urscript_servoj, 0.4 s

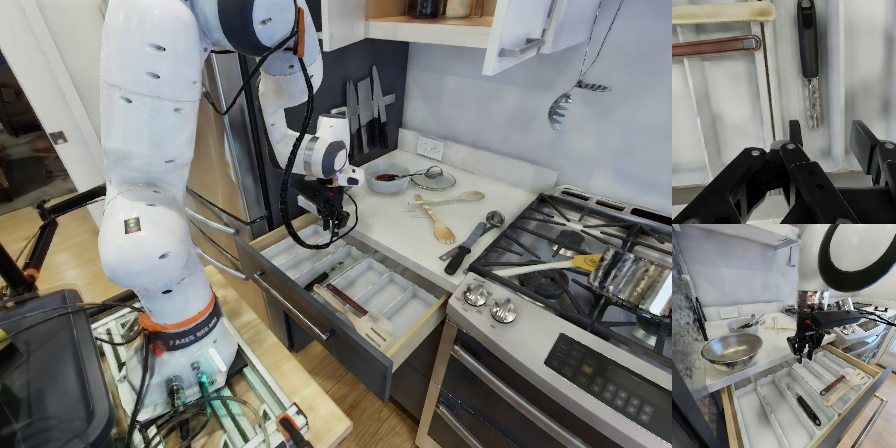R joints -15 20 29 -138 -16 153 28, 458 133 42, -6 0 -100, 3 100 0, 40. Camera -41 -505 637, 52 63 -58, 76 -64 -2
servoj([-0.2649, 0.3460, 0.4981, -2.4163, -0.2855, 2.6743, 0.4916])
rq_move(137)

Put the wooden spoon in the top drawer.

servoj([-0.2941, 0.3819, 0.4872, -2.2928, -0.2603, 2.6298, 0.4684])
